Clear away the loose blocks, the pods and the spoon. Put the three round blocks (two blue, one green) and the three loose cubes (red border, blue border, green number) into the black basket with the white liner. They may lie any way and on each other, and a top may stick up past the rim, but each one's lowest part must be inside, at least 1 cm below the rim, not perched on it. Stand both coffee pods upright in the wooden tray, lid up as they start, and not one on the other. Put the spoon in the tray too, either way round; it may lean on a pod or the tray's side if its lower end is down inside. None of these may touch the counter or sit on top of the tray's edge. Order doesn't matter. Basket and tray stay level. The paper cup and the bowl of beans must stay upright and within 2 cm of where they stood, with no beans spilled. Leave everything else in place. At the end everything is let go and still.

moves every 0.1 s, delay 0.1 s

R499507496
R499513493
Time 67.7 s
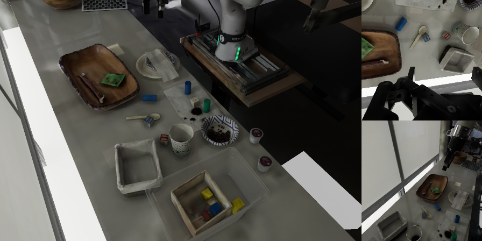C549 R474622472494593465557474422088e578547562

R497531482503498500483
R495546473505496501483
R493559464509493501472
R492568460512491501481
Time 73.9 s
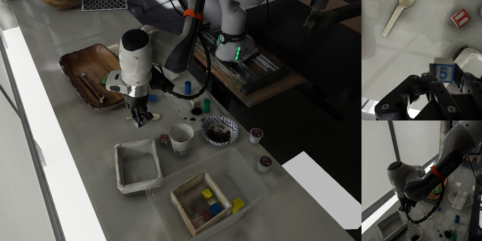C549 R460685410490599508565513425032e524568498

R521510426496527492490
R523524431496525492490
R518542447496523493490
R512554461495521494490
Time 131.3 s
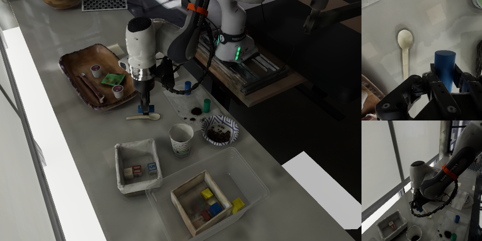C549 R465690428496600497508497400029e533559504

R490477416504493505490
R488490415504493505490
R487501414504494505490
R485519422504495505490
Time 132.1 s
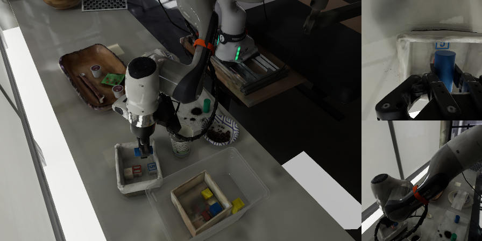C549 R465694380491600497526499403029e529586480

R478530485501502503490
R480516490500503503490
R482506493500503502490
R486499496500503501490
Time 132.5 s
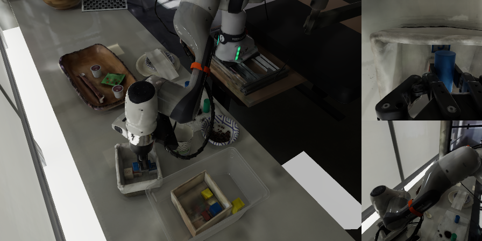C549 R463707377489599498527501404029e527598475

R489497499500503500490
R490494499
R491493500
R492493500
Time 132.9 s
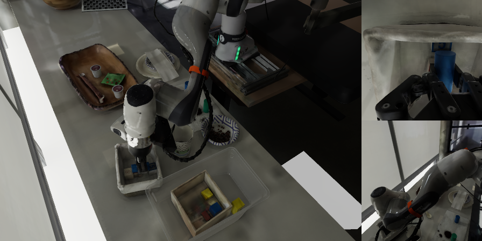C549 R462709376489599498526501404029e526600475

R492493500
R492493500
R492493500
R493493500
R495494501
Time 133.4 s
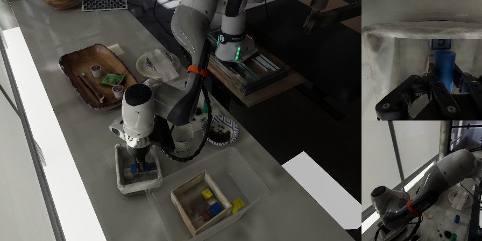C549 R461709376490599497525500403029e525600475

R498495501
R500498500
hold
hold
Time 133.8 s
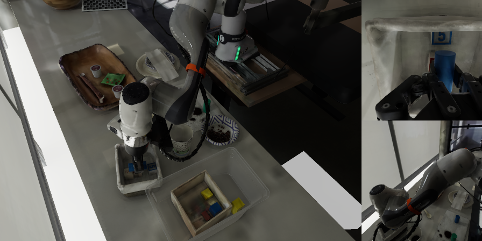C549 R459707376489599498524501403029e524600475

hold
hold
hold
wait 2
R500499500500500501515
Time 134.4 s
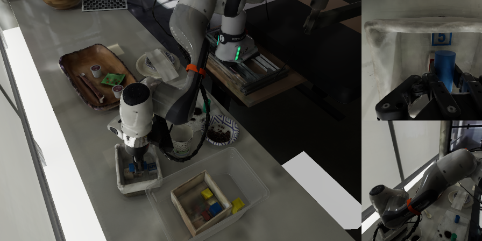C549 R460707376489599498524501403029e524601475

R500499501500500501515
R500498500500500500515
R501498500500500500508
R502490501
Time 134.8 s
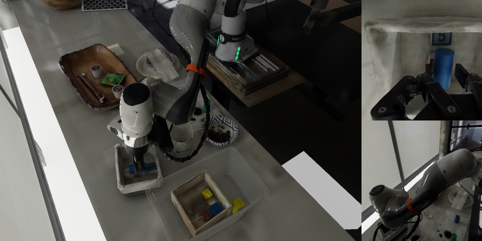C549 R460707376489599499524501403044e524600475

R503482503
R512461514
R520443525
R535436547502500498506
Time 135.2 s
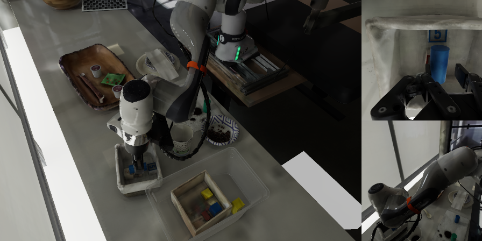C549 R460702375489599497524500403044e525597477

R547436566503500497506
R558450583503501496511
R564464594503501496506
R568481599502500496506
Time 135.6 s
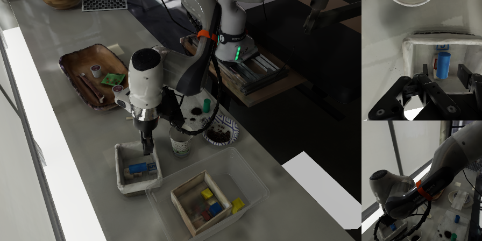C549 R468687383490600498524501403051e531579483

R570493600501500496500
R571502599500500496500
R571507597499500496500
R570510595499500496500
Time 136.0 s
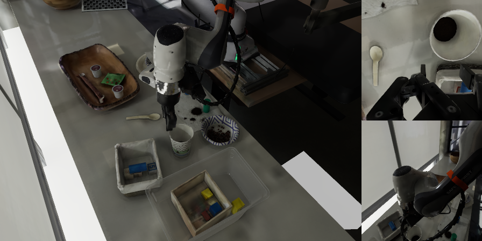C549 R488683409495600502524503403057e540559501

R570511592499500497500
R569511589498500497500
R569512586498500497500
R563510578497500498500
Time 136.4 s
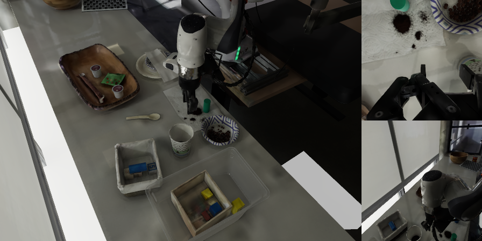C549 R507688432499600504524504403057e546550516

R557508571497500499500
R543504555497501499500
R532501542497501500500
R519498526497501500500
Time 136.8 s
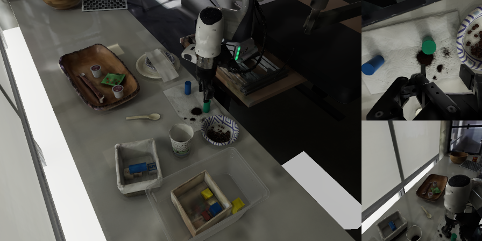C549 R521692449501600504525504403057e550546527

R511498516497500500500
R507498510
R505498507
R505499506
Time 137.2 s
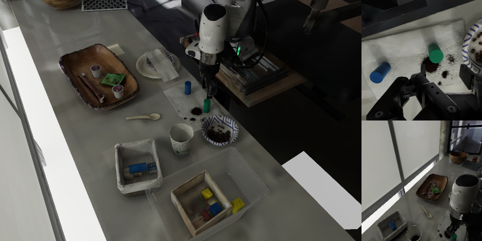C549 R524692454501600503524503403057e552545531

R505499506
R505499506
R504498504
R502498502
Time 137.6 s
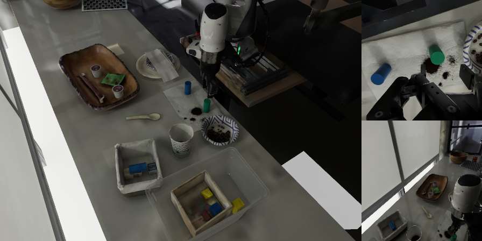C549 R525692455501600502524502403057e552545533

hold
hold
hold
hold
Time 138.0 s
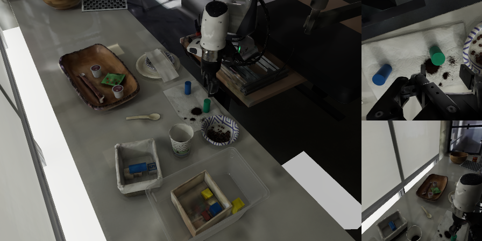C549 R525691456501600501524501403057e553544535

hold
hold
hold
hold
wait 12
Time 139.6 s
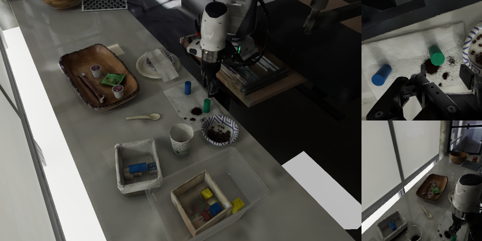C549 R525692455501600501524501403057e552544533

hold
R500508500
R500515499
R499530498
R499542498
R499545499
R499543500
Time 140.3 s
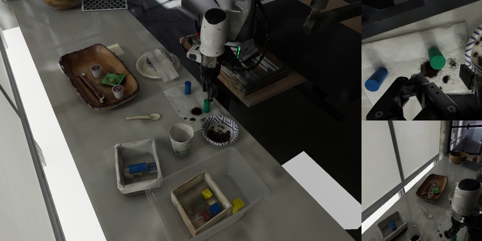C549 R525699455501600501524500403057e551546526

R499532499
R498522497
R498512497
R498506497
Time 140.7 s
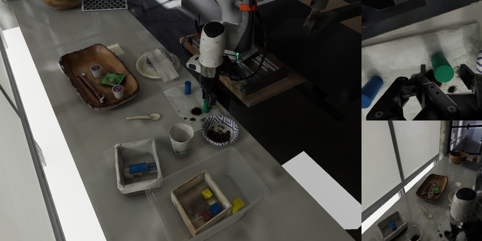C549 R525709455501600502524501403057e548550516

R499502498
hold
R500500499499500500460
R500500500499500500460
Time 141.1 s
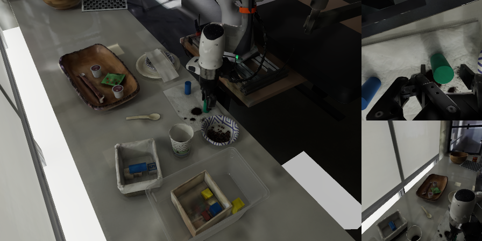C549 R525710454501600502524501403056e547550514

R500500500500500500460
R500500501500500500460
R500500501500500500464
R500500501500500500471
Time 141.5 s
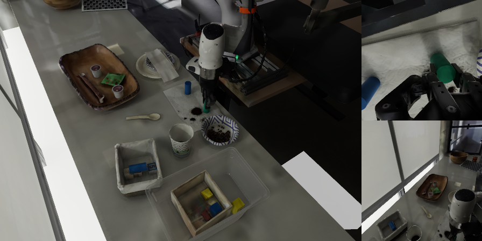C549 R525710454501600501524501403030e547550514

R500500501500500500471
R499491500500500500471
R498482499
R488462491500496500490
R477444483500493500490
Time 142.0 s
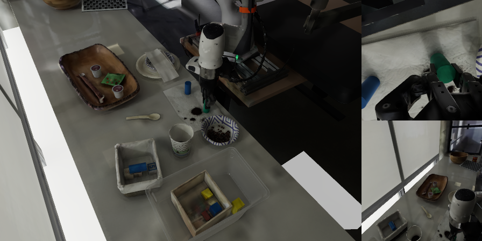C549 R525709454501600501525501403029e547550515

R463435471501486500490
R453434464501481501490
R448442458501476501490
R447452455502473501490
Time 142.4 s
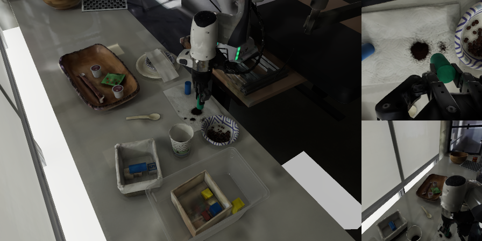C549 R515692444501600499538499407029e548547522

R449462452503470501490
R450469448503468501490
R452475444503466500490
R453479441504465500490
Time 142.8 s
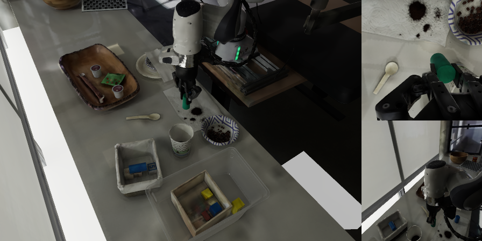C549 R503680431500600498561499421029e547548521

R454482439504465500490
R456483436503465500490
R455486435503465499490
R452489435503465499490
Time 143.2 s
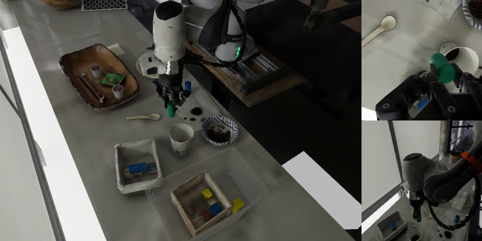C549 R488672413499600499588501452029e540554509

R445496439503466499490
R439503441503466499490
R438522451502468499490
R439538458502469499490
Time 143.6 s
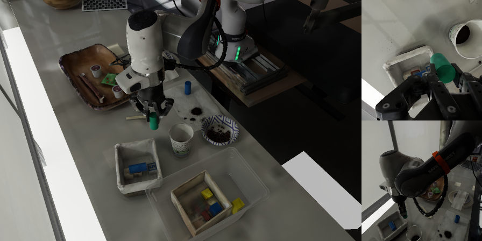C549 R474671397499600499599501487029e531566497

R452556469502473500490
R464566475501475501490
R477565482501480502490
R484559484500485503490
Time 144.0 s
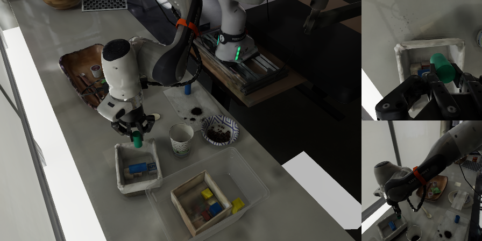C549 R461687390501600500599499515029e521582487

R489546488500490504490
R490535491501494504490
R491523493501497504490
R491515493501498504490
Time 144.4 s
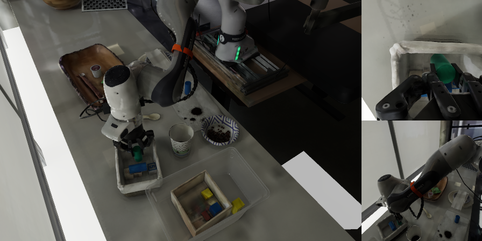C549 R460704388502600499597498524029e517591483

R491509494500499504490
R492505495500499504490
R493505498501500504490
R494507500502500503490
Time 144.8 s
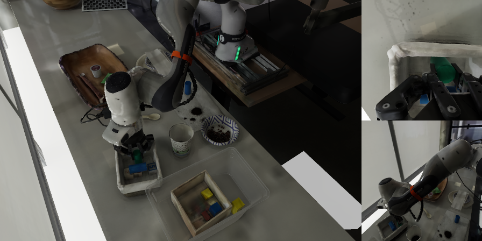C549 R460708388502600499597499524029e517594482

R494505500502500503490
R494503500502500503490
R494503500502500503490
R494503500502500503490
R494503500502500503490
R494503500502500503490
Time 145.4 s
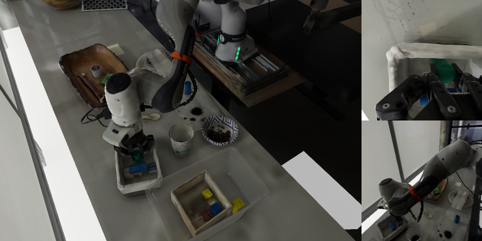C549 R460709388502600499597499524029e517595482

R495503500502501503490
R496503500502501502490
R497503500
R497503501
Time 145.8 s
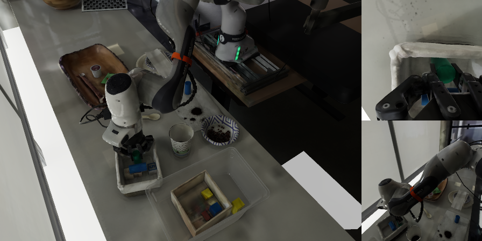C549 R459709388500600500597500525029e517595482

R498503501
R499503501
R499502501
R499502501
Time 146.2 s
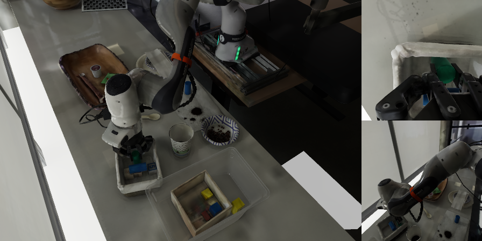C549 R458709387500600500597500524029e516596482

R500502502501500501515
R500502502501500501515
R500501502501501501515
R500499501500501501509
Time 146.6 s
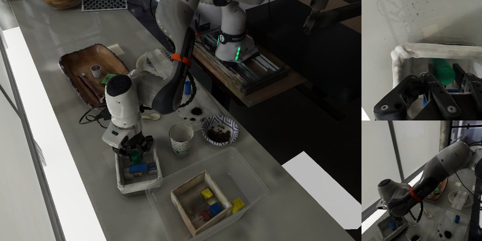C549 R458710388500600501597500525040e516596482

R499487499
R499477498
R503453503
R508432508
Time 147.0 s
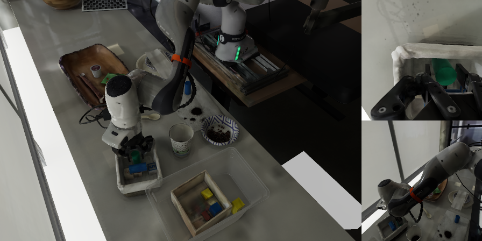C549 R458709387499600500597501524044e517595482

R521421524501500500505
R535420539502500499505
R551442561503500498509
R563464579503500498506
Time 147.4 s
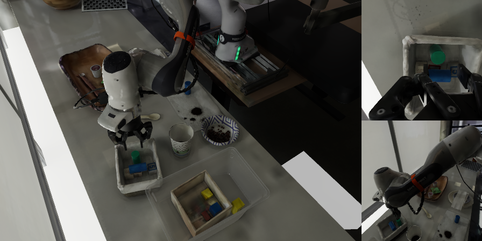C549 R460689388497600499597503524050e520584487

R566485594502500498506
R565498602
R560503608
R555504611
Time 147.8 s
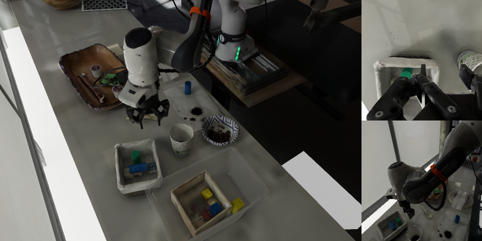C549 R474685408499600502597501524057e528565499

R551503611
R549502609
R549502607
R549502606
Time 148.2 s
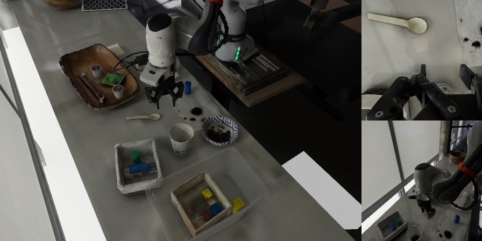C549 R486689435500600503597500523057e537553514

R549502604
R548501603497499501500
R543500594497499501500
R538499585497499501500
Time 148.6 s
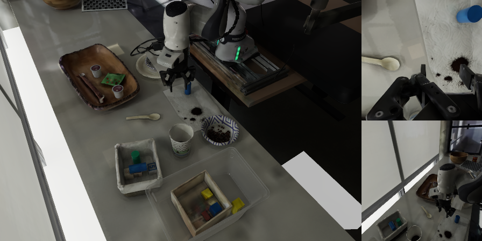C549 R497692462500600504597499523057e546546529

R529497566497498501500
R522496550497498501500
R514495532497498502500
R509496521497499502500
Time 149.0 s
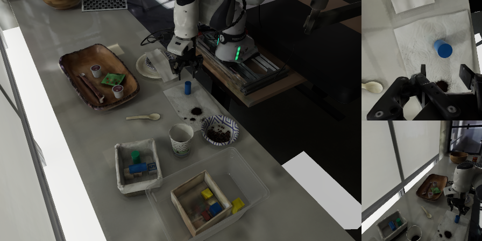C549 R505693479500600503597499523057e554544541

R506497514
R505498512
R504498511
R504499511
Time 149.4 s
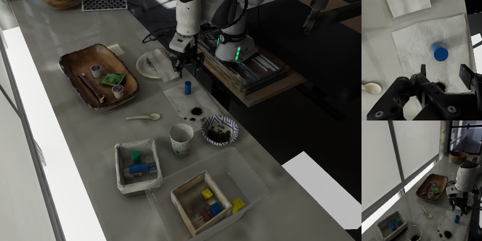C549 R506692481499600502597500523057e556543544

R504498510
R503498507
R501498503
hold
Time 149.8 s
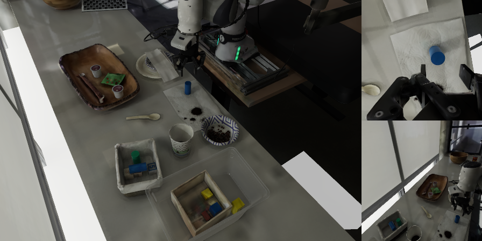C549 R507692483499600501597501524057e558543546

hold
hold
hold
hold
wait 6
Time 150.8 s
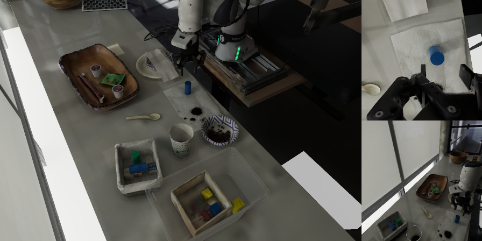C549 R507691483498600500597502524057e559543547

R499501498
hold
hold
hold
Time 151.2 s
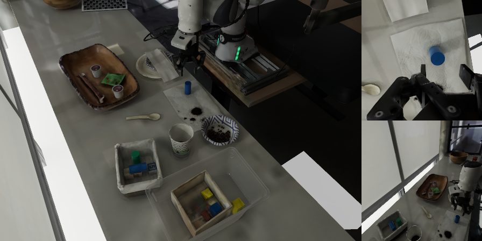C549 R507692483498600501597501524057e558543546

hold
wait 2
R500507500
R500514500
R500529500
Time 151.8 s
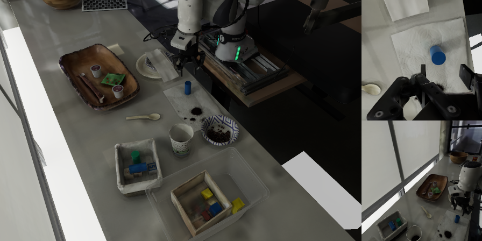C549 R506692483498600501597502524057e558543546

R499542500
R500545501
R501545502
R500534502
